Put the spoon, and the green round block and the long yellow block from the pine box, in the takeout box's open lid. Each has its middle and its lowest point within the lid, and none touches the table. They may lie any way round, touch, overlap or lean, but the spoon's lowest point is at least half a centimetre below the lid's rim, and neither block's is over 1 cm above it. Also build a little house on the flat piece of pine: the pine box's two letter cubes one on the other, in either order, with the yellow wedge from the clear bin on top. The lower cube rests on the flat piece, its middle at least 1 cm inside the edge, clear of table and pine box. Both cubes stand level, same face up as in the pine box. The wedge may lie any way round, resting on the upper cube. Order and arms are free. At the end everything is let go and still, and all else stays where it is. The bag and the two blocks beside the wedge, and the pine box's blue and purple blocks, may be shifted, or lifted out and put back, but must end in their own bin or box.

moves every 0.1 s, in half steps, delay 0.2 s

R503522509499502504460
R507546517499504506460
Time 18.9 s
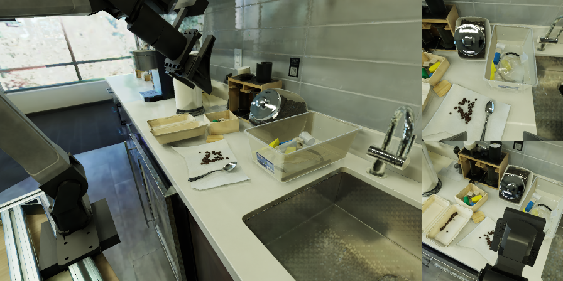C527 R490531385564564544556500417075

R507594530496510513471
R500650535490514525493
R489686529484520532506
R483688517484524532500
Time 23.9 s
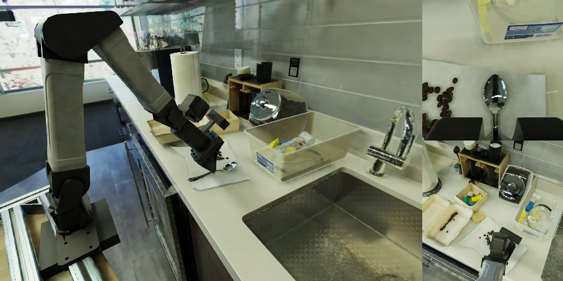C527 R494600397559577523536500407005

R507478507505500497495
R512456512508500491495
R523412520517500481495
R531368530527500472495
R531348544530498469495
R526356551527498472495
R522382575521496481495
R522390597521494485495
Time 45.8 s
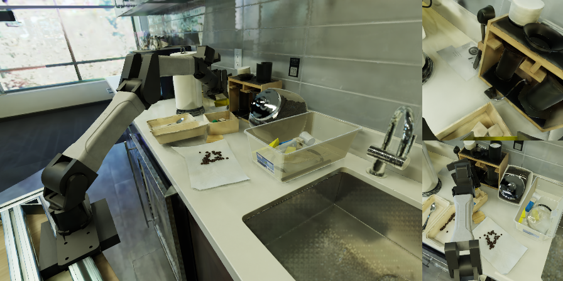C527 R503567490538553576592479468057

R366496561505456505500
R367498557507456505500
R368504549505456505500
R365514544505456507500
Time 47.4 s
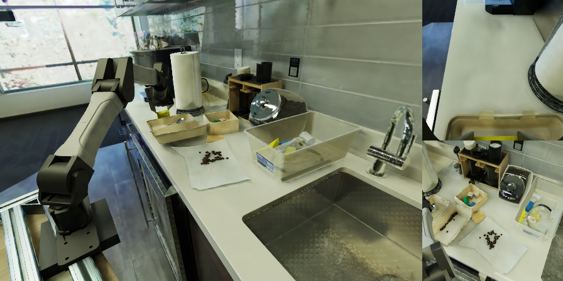C527 R431584505472559576592495539057

R498512512
R498510512
R498510512
R498510512
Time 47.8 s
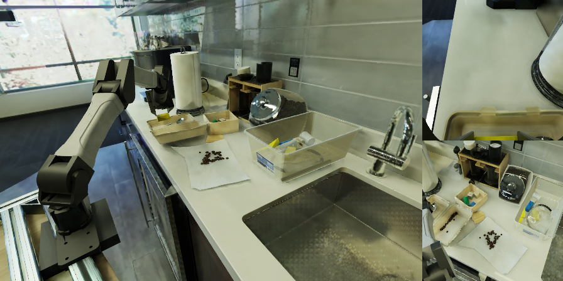C527 R431586504471560574592496539057

R499510508
R499506506
R499496506
R501488506
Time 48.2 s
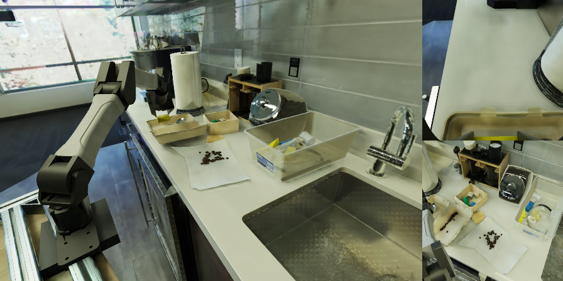C527 R431589505470560575592496540057

R501488506
R499488504
R501488504
R501488504
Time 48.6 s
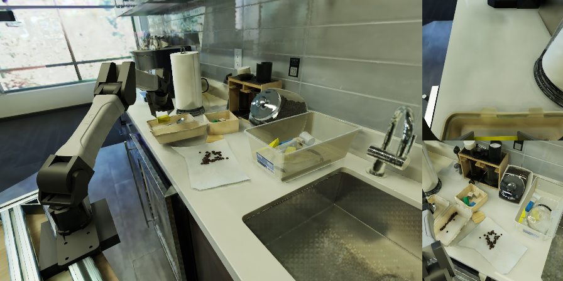C527 R431589505470559575592496540057

R501488504
R501490504
R502494502
R500496502
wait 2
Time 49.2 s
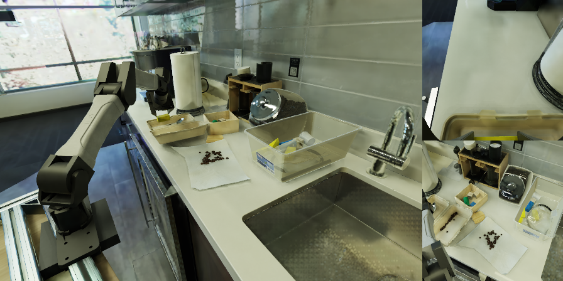C527 R431588506470559575592495540057

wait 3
R501514496496500499500
R499524494
R499538492492500501500
R500552490490500500500
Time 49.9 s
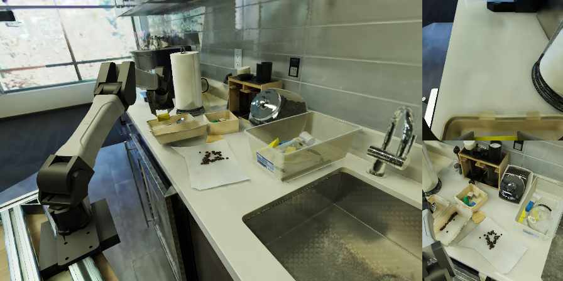C527 R431587506470558576592495540057

R500556490489500502500
R500550488490500500500
R499530492494500501500
R499516494
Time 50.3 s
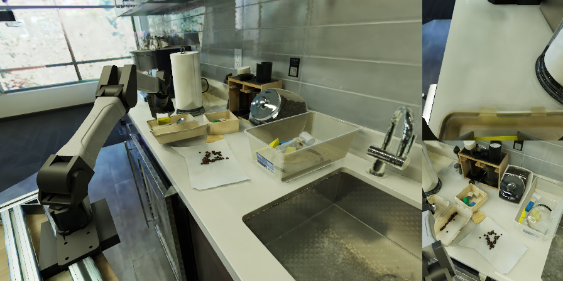C527 R431593505470560574592497540057

R499516494
R499516494
R499518494
R499518494
R499518494
R499516494
R499516494
R499516494
R499516494
R499516494
R499516494
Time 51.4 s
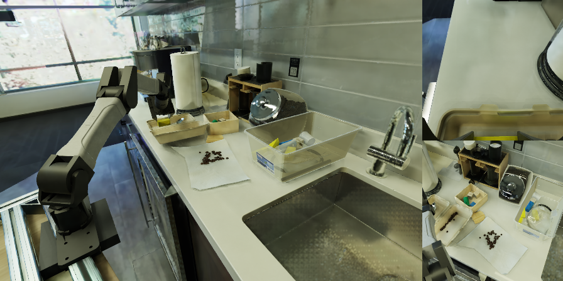C527 R431594505470561574592497540057

R499516494
R499514494
R499514494
R501514494
R501514494
R501512494
R499512494
R499512494
R501510496
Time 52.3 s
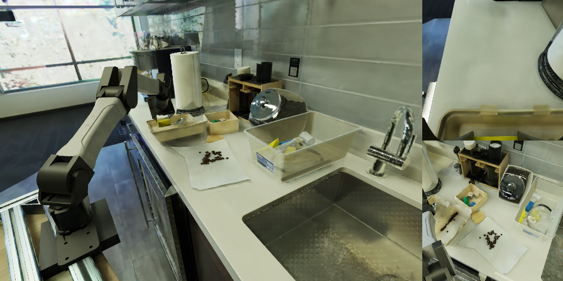C527 R431594505469561573592497540057

R501508496
R501508496
R501508496
R502478500502500498500
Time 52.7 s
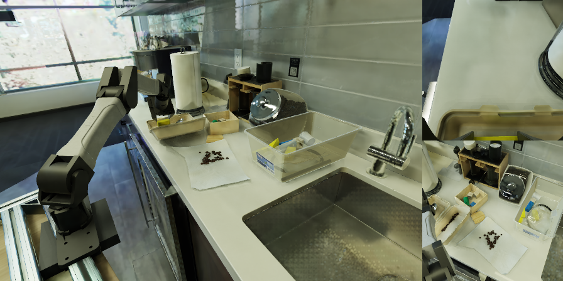C527 R430594505469561573591498540057

R503448507507502497500
R503450507507502497514
R505450507507502497514
R507446509509502497509
R507432521515502496500
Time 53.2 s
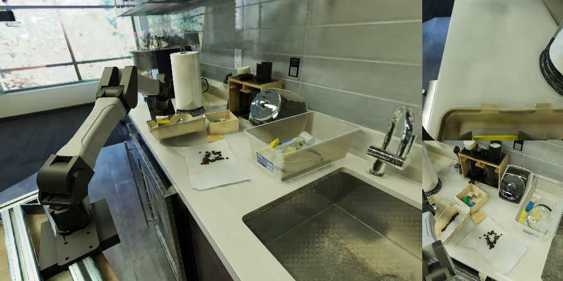C527 R430596503469562572592499540067

R507430521515500496500
R507430521515500496500
R507432521515500496500
R505440521515500496500
R505450519512500498500
R504406523519500497500
R505360529527500494500
R507318532534500494500
R507292530540502493500
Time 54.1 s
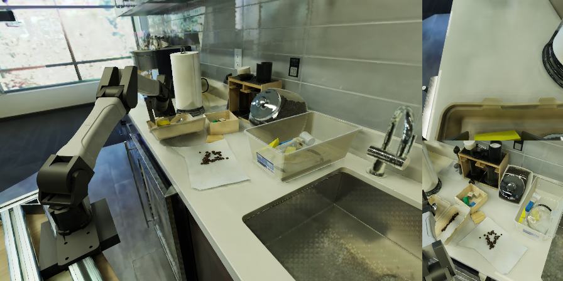C527 R430596503469563571592499540071

R516302523536506494500
R526330515529510497500
R540378505520518499474
R551414498511526504474
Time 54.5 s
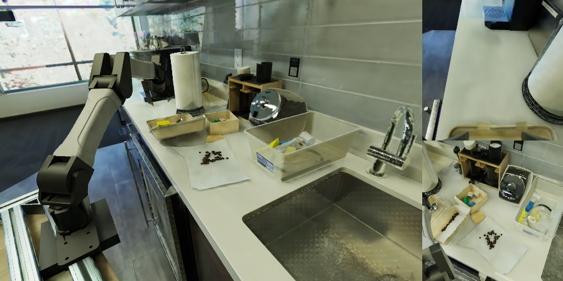C527 R431570507472552581592490538071

R574442494507536507487
R591458491505544509508
R608478488502554512500
R616498483497560516500
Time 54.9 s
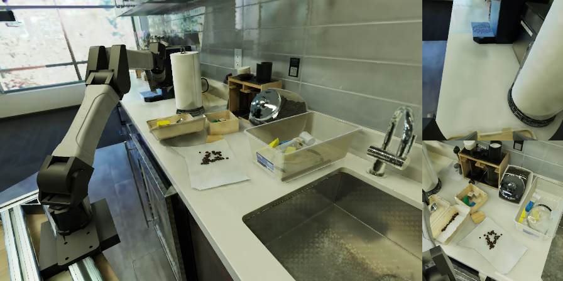C527 R437560508480547586596489528046

R621516478495564519500
R624528474497566520500
R627538469497568520500
R626552464496570522500
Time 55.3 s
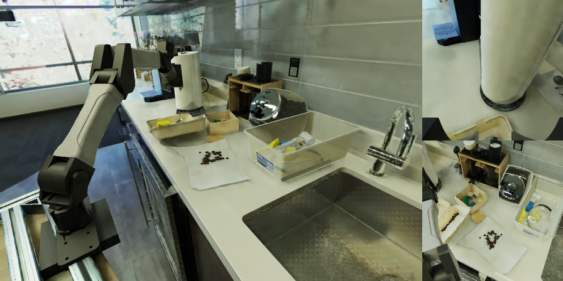C527 R454560506503548588600495500044

R622558460499570520500
R621566458499570520500
R618578451499570520500
R618580447501572520500
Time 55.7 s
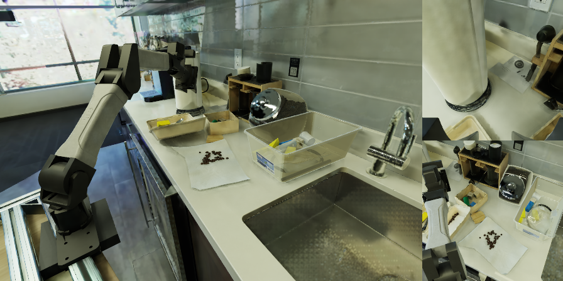C527 R473562501528548583594503466044

R618590441501572518500
R616598436501570518500
R600602446502562514500
R586602458504554513500
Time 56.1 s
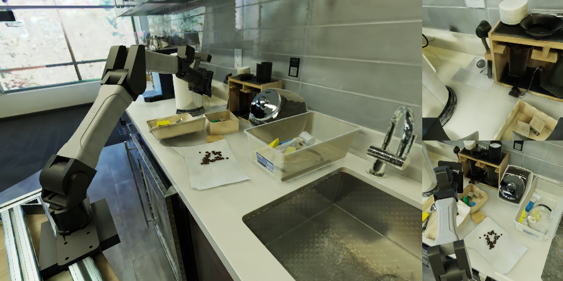C527 R491565494552548571576511437044

R551608486500538510500
R524608512499522508500
R510588524499510504500
R504568523500506502500
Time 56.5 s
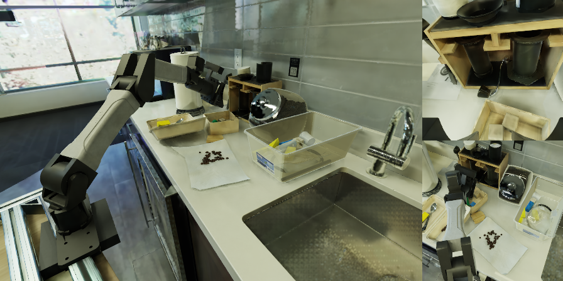C527 R503577490566549557558515420044

R503546521
R499538520
R495536515
R490538512
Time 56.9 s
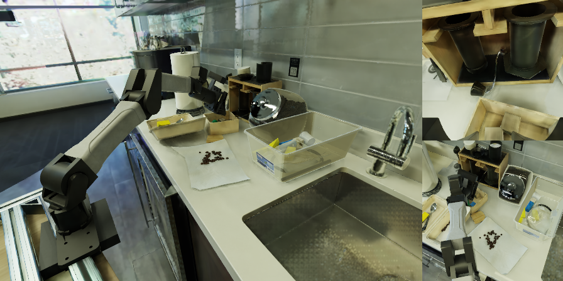C527 R505585492568550554554516417044

R488538508
R489536506
R489532506
R489532504
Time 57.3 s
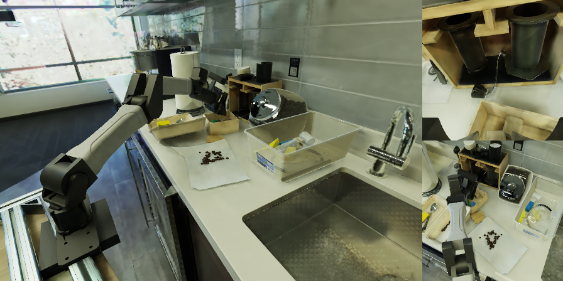C527 R506586493568549554554516417044

R489532506
R491530505
R493522503
R498508500
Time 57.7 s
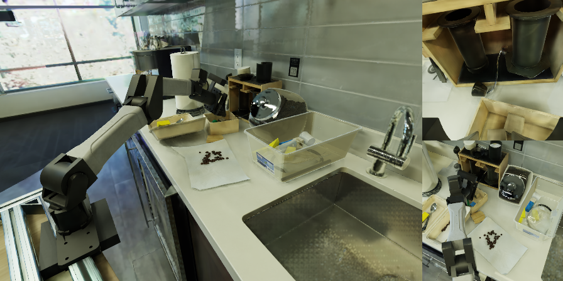C527 R505588494568550554554516417044

R502494500
R502492500
R502492500
R502492500
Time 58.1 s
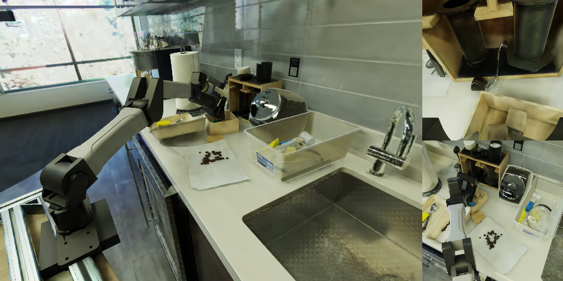C527 R504591494567551554554515417044

R502492500
R502492500
R502492500
R502492500
R502492500
R502492500
R502492500
R502492500
R502494500
R502494500
R502494500
R500494500
R500494502
R500502500
R500510498500500502500
R499522496498500502500
R497534493495500503500
R497536493493500503500
R497540493493500503500
R497540493493500503500
R497540493493500503500
R497538493493500503500
R497538495495500503500
R497540495
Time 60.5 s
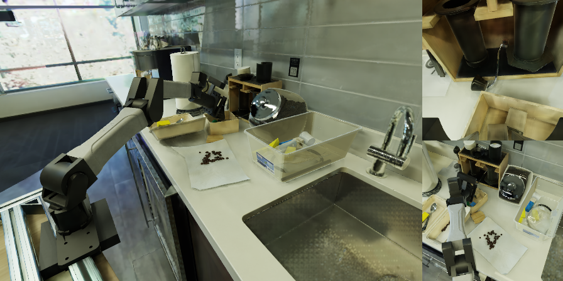C527 R504591494567551553554515417044

R497540495495500503500
R497540495495500503500
R497536495
R498522498
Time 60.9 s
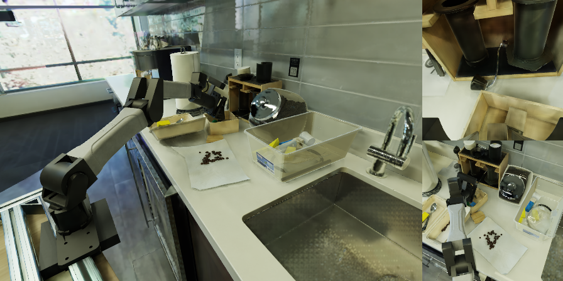C527 R504592493567552553554515417044

R500506500
hold
hold
hold
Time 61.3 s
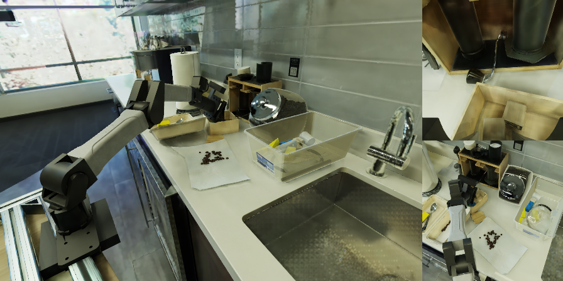C527 R504596493567553552554514417044

R500498500500500500460
R500498500500500500460
R500498500500500500470
R500498500500500500474
R500498500500500500474
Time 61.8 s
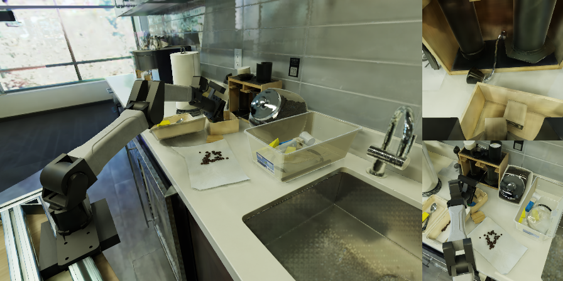C527 R504596493567553552554514417027

R500498500500500500474
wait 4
R499476506502500498490
R498452510507500495490
R497408518515498492490
R497370520520498491490
R491336519522496490490
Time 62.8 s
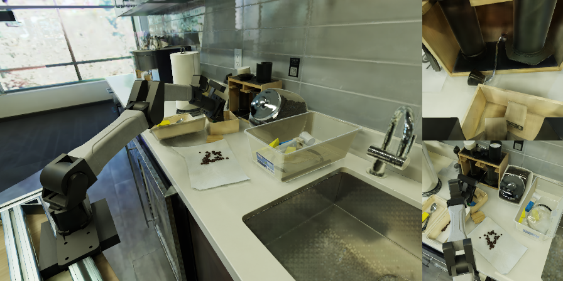C527 R504594493567552553554515417027

R488300520527494486490
R494308509520484487490
R501338496512474488490
R508398475496458489490
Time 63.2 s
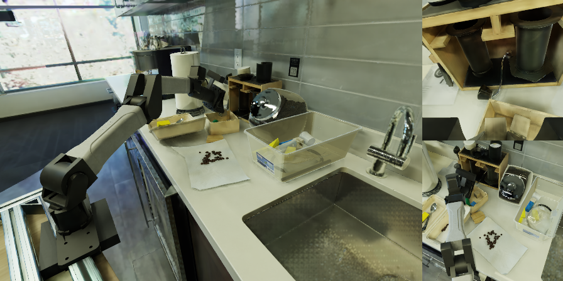C527 R504580495568546557555519419027

R516450456484446489490
R525478433478438488490
R525482423480434486490
R509466422487428484490
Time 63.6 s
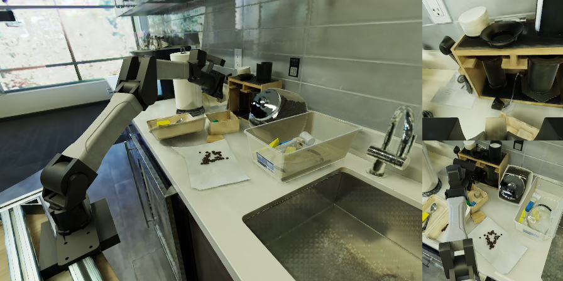C527 R504568493557545569570517431027

R492448430493424481490
R476436429502422478490
R468434426508422477490
R461438416512424476490
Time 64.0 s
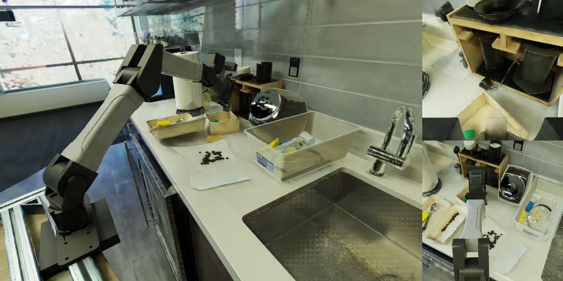C527 R509572479535552578588510453027

R460444412514426476490
R460472424513436482490
R460496438512446488490
R462540461503462496490
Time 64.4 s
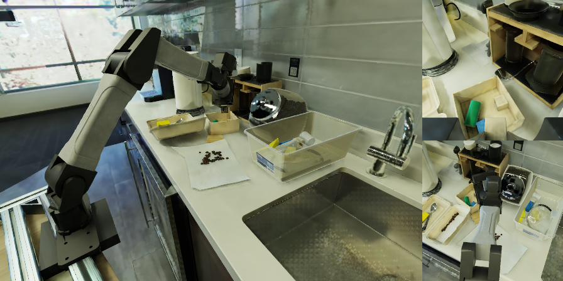C527 R506570466510548587599506485027

R466572474495474505490
R476574486493484507490
R481592483488492510490
R485580481490496509490
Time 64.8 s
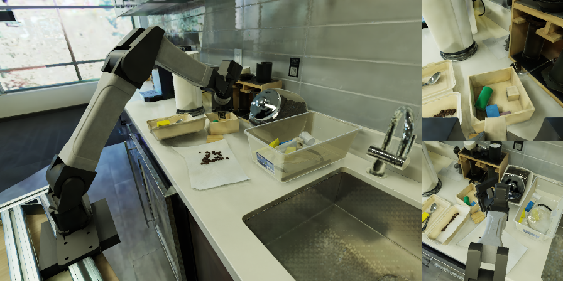C527 R502575460495547588600506503027

R489556484493496507490
R492530487
R496518489
R498512489
